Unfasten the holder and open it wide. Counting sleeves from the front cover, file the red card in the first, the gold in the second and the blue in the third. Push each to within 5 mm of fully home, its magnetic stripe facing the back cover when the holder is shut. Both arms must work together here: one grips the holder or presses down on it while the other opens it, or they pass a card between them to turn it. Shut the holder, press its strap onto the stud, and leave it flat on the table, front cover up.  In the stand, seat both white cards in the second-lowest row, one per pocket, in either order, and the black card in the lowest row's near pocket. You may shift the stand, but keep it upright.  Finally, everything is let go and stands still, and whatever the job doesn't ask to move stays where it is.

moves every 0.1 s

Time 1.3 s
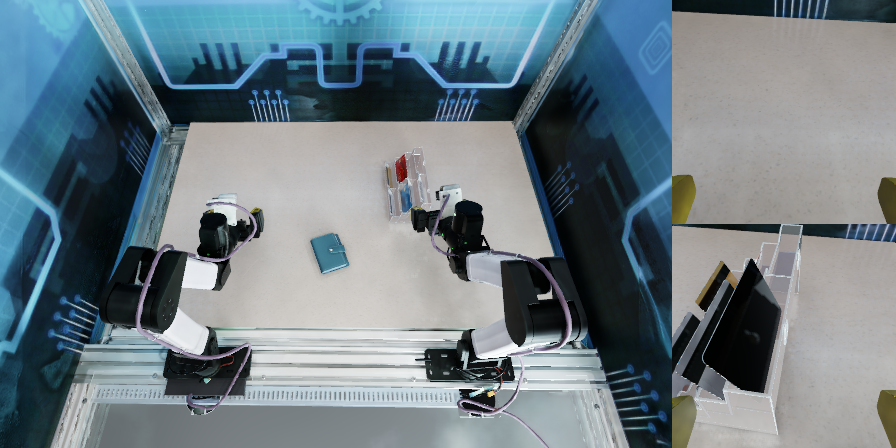C561 R562717385486545588598497517094 L430720387506540591600495496094

R501497485500500500460 L506492496495500497460
R502494471500500500460 L512484493490500493460
R503491464500500500460 L515478492489500491460
R496485463497500503460 L525476491487500488473
R489487462493500505460 L532487483481500486483
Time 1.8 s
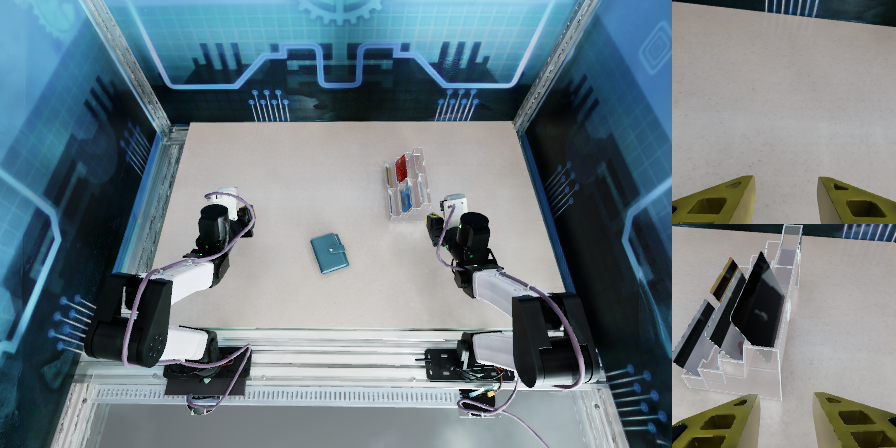C561 R562713375485544589598498518018 L436714385510548587599487496031

R478495461484500509474 L538498476476500485500
R472504461477501512491 L538499473474499485500
R481512472479503509500 L525501479480498489500
R479506479479504510500 L525501479481497488500
R474500481480505512500 L528500477481497487500
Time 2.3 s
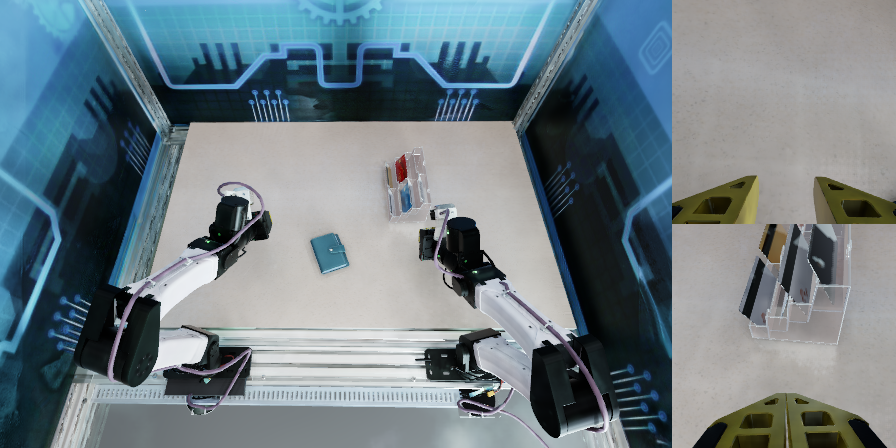C561 R551714363476560576597514520000 L448716377518567572596473501029

R478493488486505510500 L525495483486498489500
R475494489485505511500 L530493484485499488500
R473499488481506511500 L532496482483498487500
R477499491484505509500 L528496486486499489500
R472498492484505511500 L531501484484499488500
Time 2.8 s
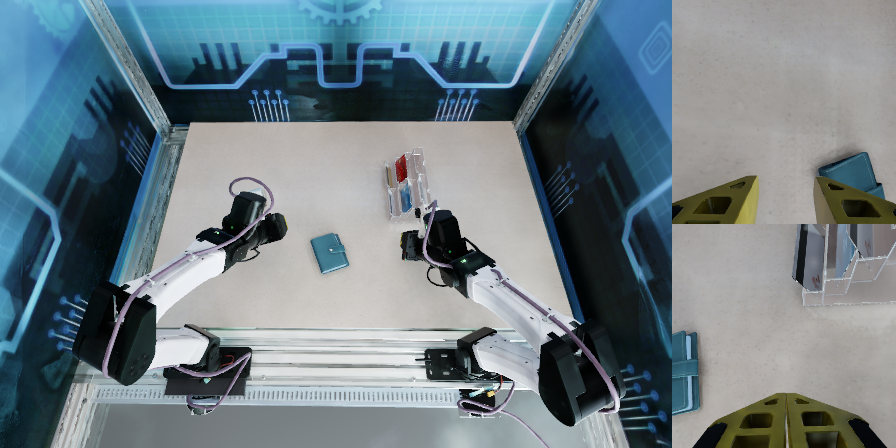C561 R539714359468570564594530514000 L459715371527575560592462506029

R468500491482505512500 L532505481481498487500
R472498493485503510500 L528503485484499489500
R468498493484503512500 L532502485483499488500
R464499491482503514500 L535503485482499487500
R469499493485502512500 L531502487485500489500
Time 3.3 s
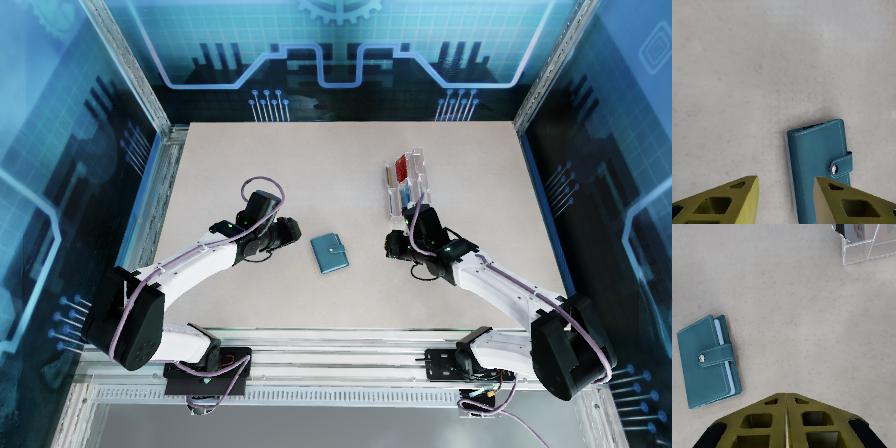C561 R528716357461577550590543503000 L469719365536582544587453516029

R465500492484501513500 L533505486483500488500
R462501491482502514500 L535507486482499487500
R467499493485501512500 L531504490485500489500
R467501493485500512500 L531507492485500488500
R469500494486501512500 L528507496486500488500
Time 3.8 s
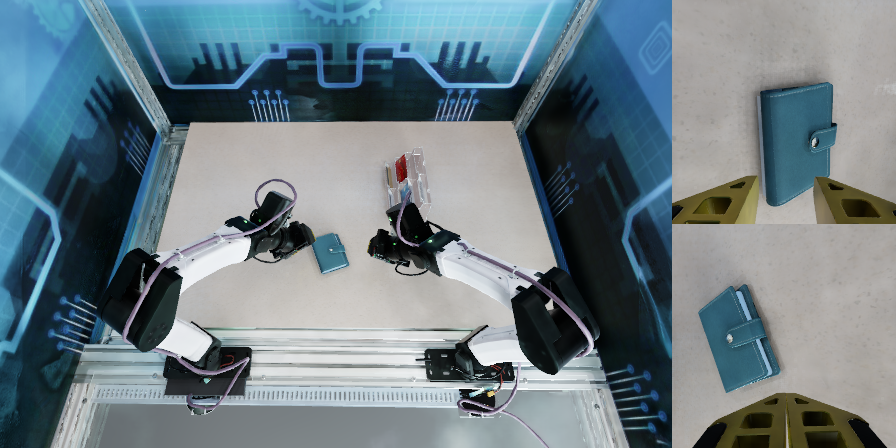C561 R518720354453581536584553492000 L478724360545585529581448526029

R466501495486500512500 L530508498486500488500
R472497497491500510500 L525502500491501490500
R476495500493500510500 L520493502496501492500
R477494502495500510500 L516488504499501494500
R477495503495500510500 L514489504500501495500
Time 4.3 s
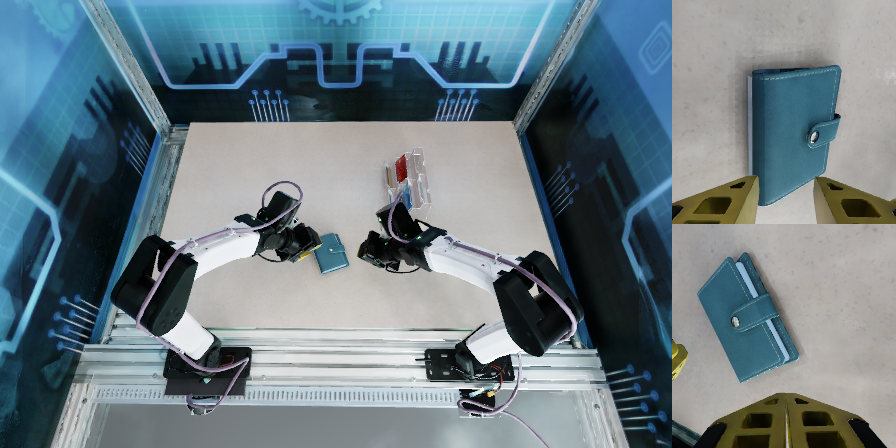C561 R512724351447581525580558482000 L482728359550584520578446532029

R479496502496500509500 L512490504501501496500
R480494503497500508500 L510492503500501496500
R480494503497499508500 L509494503500501497500
R481495502497499507500 L506496502
R481495502497499507500 L502499501
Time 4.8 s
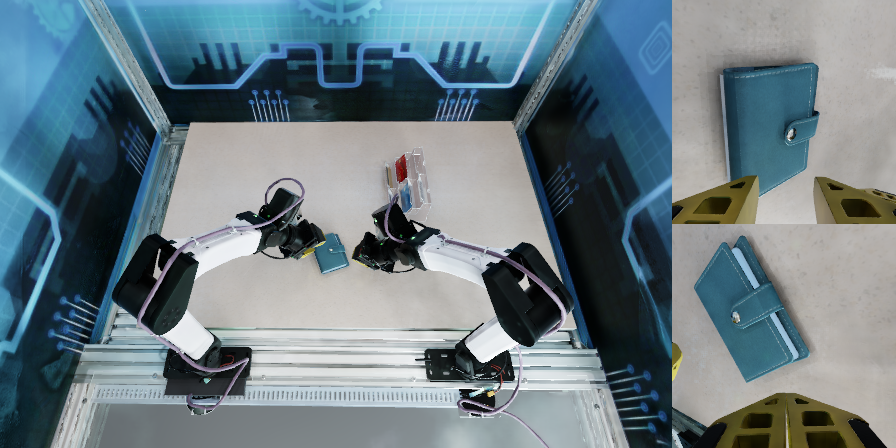C561 R508727351443579520576561477000 L485726360553582520576443532029

R483492503498499507500
R485491504500499506500
R488490505501499505500
R489490505501499504500
R490491504501498504500
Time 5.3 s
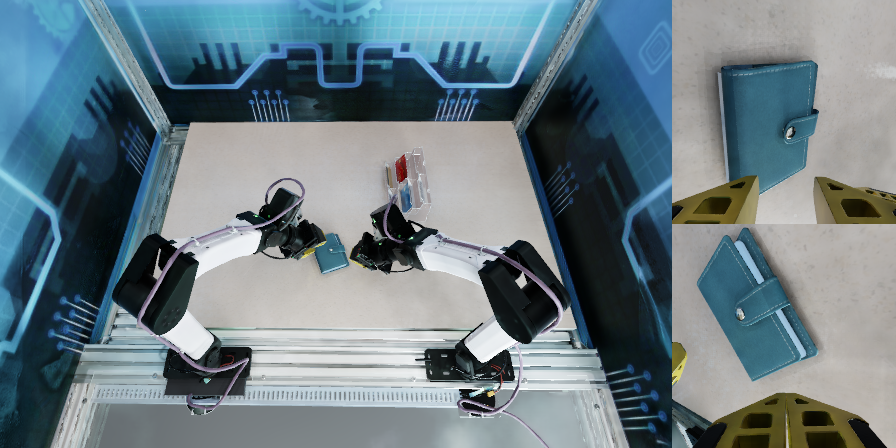C561 R506727351440578519574562476000 L485726360553582519576443532029

R490491504501498503500
R492493504501499503500
R495495502
R498499500
hold
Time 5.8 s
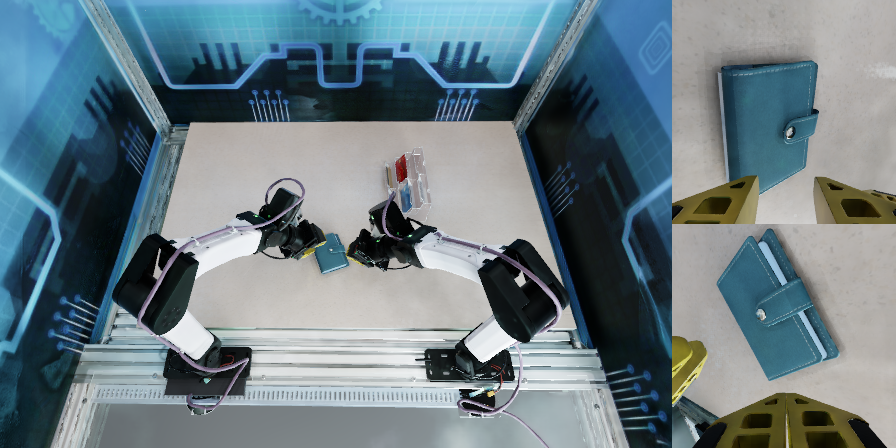C561 R504725352438576519573565477000 L485726360553582519576443532029

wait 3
R496508501 L506506502
R492516501 L513511504
R490522501 L517514506
R491521502 L519512506
R494517503 L517507507503499499500
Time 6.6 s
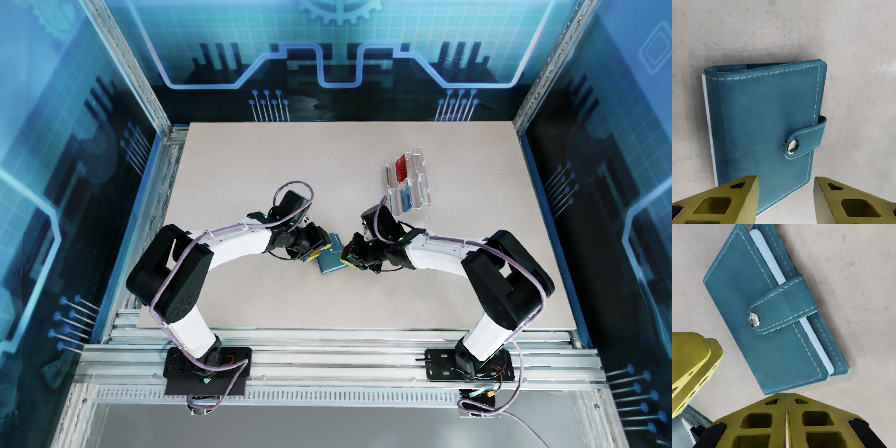C561 R500730352437576517573565478000 L489731360553583516577445533029

R498512502 L512503507504498499500
R502509501 L507500506504498500500
R505507500 L504499505503498500500
R506510499500501497500 L502502504503498501500
R507514498500501497500 L502506504503499501500
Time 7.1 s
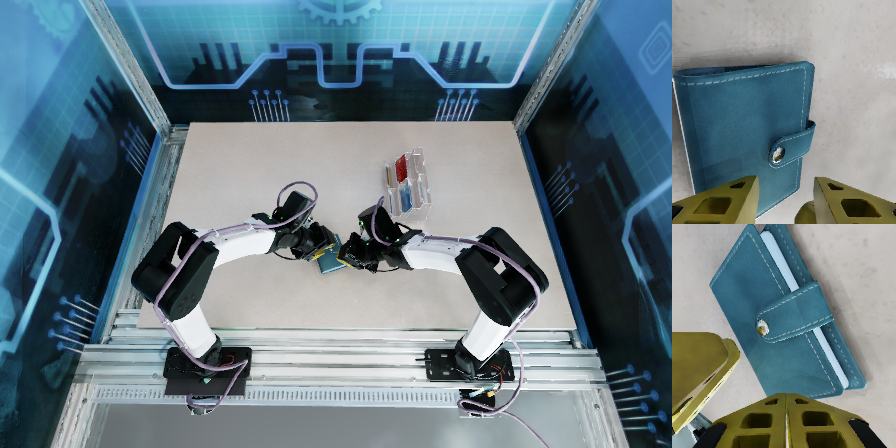C561 R498731353436574518571567479000 L492731361554582517576443532029

R507517498500501496500 L502509503502499501500
R507518498500501497500 L501511502
R508516497500501497500 L500509501
R508516496500501497500 L500509500
R509518495500501496500 L500511499
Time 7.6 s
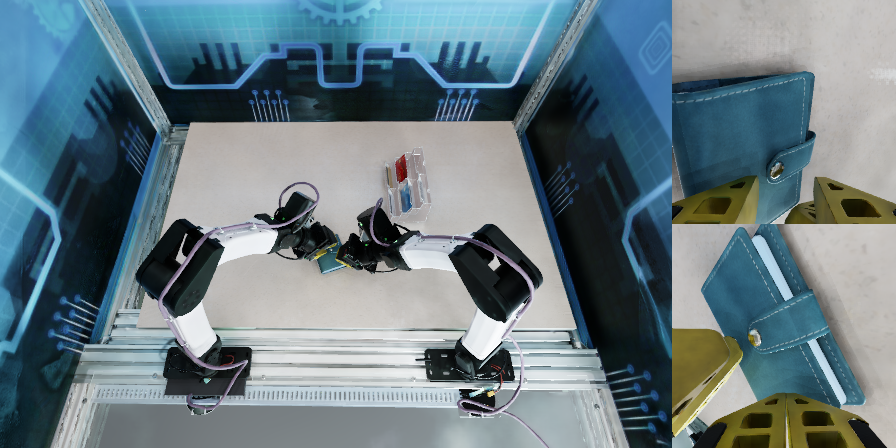C561 R497733354435574518571567479000 L493733362555582518575442532029

R509517495499501496500 L499511498
R510515494499501496500 L498510497
R510513494499501496500 L497508496
R510512495500501496500 L497508495
R510512494499501496500 L496508495
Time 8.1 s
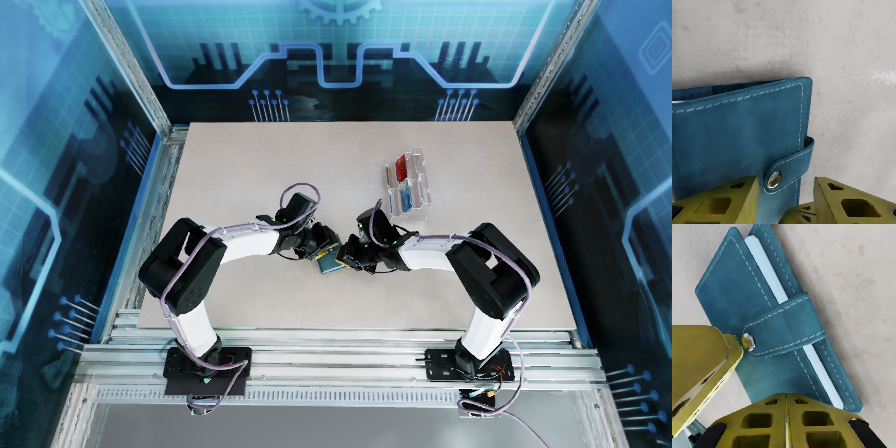C561 R497734353435574518571567479000 L493734363555581519575442531029

R510512494499501496500 L496507496
R508510495499501497500 L496506496
R508509495499501496500 L496506496
R508509495499501496500 L496506496
R508509495498501496500 L496506496
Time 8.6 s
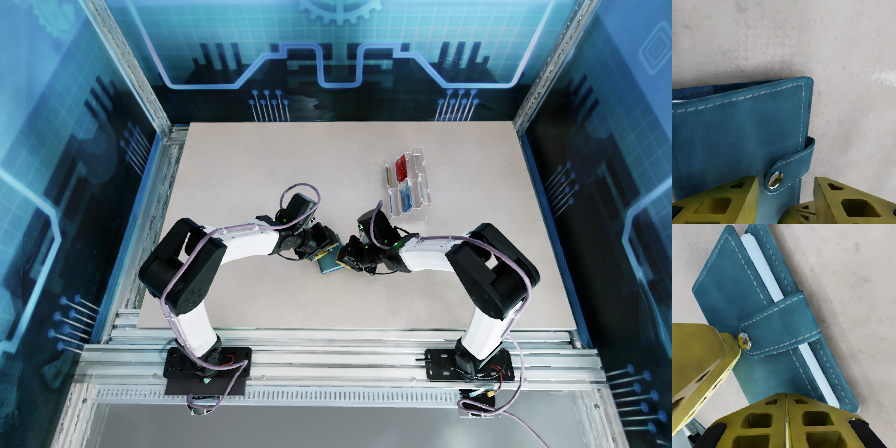C561 R498735353435573519571568480000 L493734363555581520575441532029

R508509495498501496500 L497505497
R508509495498501496500 L498505498
R508509495498501496500 L499504498
R508509495498501496500 L500503499
R508509495498501496500 L502503500
R508509495498501496500 L504503501
R508509495498501496500 L506503501
R508509495498501496500 L508503502
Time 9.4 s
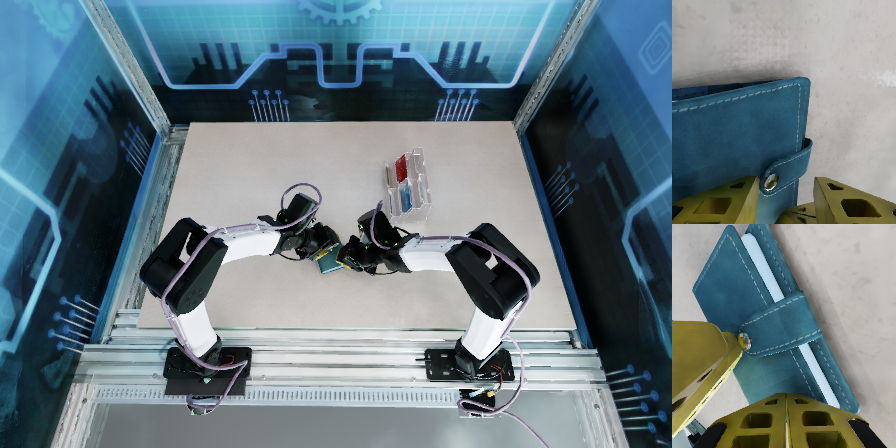C561 R498735353435573519570568480000 L494734363555581520575442532029

R508509495498501496500 L508503502
R508509495498501496500 L508503502
R508509495498501496500 L510503503
R508509495498501495500 L512503503
R508509495498501495500 L512503503
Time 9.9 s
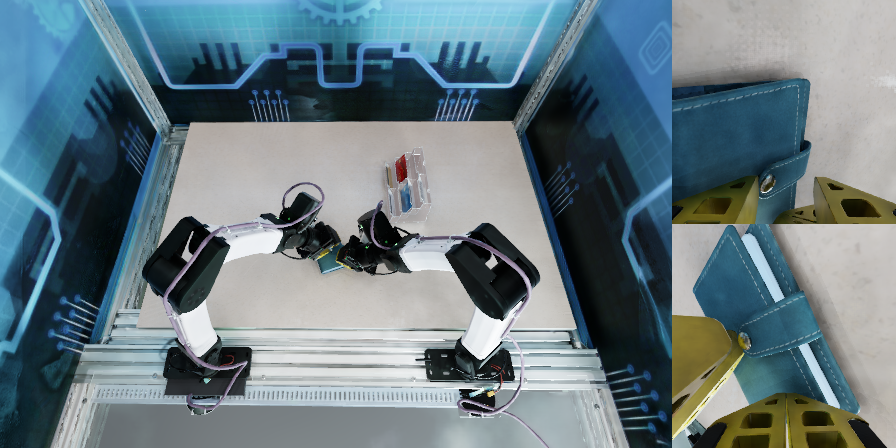C561 R498735353435573519570568480000 L495734363553583520576444533029

R508509495498501495500 L511503503
R508509495498501496500 L511503503
R508509495498501496500 L511503503
R508509495498501495500 L511503503
R508509495498501495500 L511503503
R508509495498501495500 L511503503
R509509495498501495500 L511503503
R508509495498501495500 L512497503
R508509495498501495500 L511491503
R508509495498501495500 L511486503
R508509495498501495500 L511481503
